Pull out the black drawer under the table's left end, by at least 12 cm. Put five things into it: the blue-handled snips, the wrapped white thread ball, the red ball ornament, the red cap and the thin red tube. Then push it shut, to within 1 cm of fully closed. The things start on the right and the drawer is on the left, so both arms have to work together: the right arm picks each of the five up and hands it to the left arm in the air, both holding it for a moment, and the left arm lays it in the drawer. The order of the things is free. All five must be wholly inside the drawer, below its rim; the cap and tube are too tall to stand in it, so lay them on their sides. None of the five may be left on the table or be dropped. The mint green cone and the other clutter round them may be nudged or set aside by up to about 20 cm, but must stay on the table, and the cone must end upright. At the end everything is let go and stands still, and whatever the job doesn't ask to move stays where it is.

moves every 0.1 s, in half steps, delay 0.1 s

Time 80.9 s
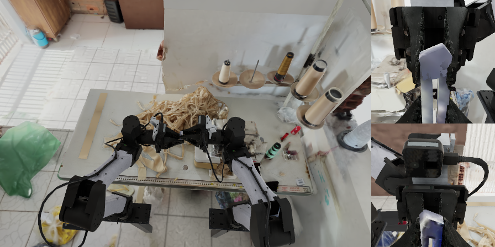C559 R499670341401493510510502600018 L499680342599497489489502401018

L500500500500500500494
L500500500500500500504
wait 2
R500500498500500500524 L500500500500500500490
R502500498500500500524
R514500499500506500515 L482500501500492500490
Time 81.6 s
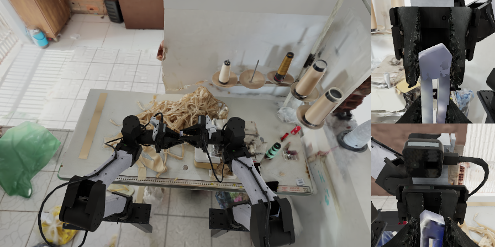C559 R499670340401493509509502600033 L499680342599497489489502401018

R529500497500512500500 L463500503500486500490
R547502498500520500500 L438508503495474503490
R563510501496526499500 L423522500491468506490
R570524507490530498500 L424548494479464512490
R571534511486532499500 L430572493470464519490
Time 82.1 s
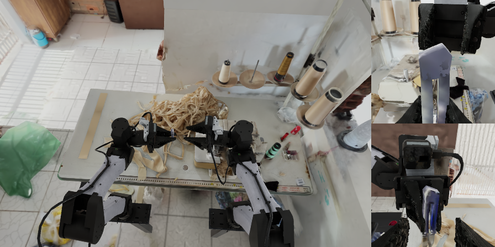C559 R506667340402491518519496598040 L490677344600497503503506400018

R570536515484532499500 L434592492461464523490
R570538515484532501500 L432604492457464525490
R572534517484530501500 L433604486456464527490
R572536517484530501500 L432594481460464527490
R572532515484530501500 L433580476464466528490
